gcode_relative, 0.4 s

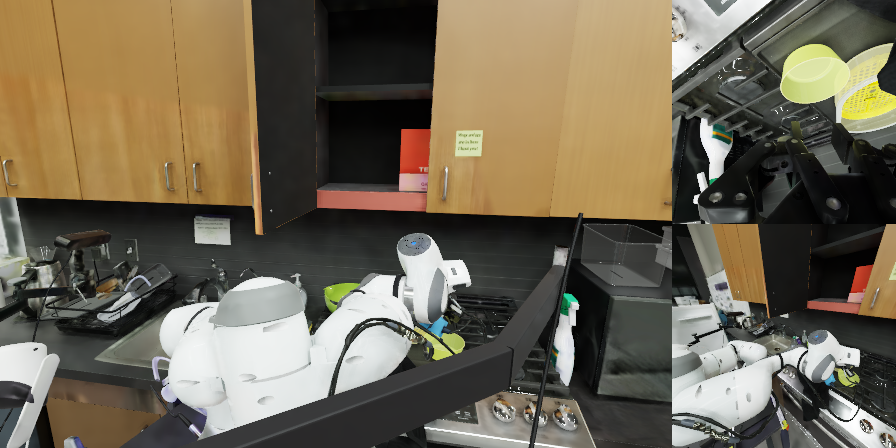R 450 -336 402, 65 -8 -75, 29 94 15, 36. Camera -487 -521 861, 85 48 -22, 49 -87 0

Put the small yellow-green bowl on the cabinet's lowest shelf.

G91 G1 X27.3 Y-31.2 Z-45.3 A-0.7 B-5.2 C0.8 S35.9
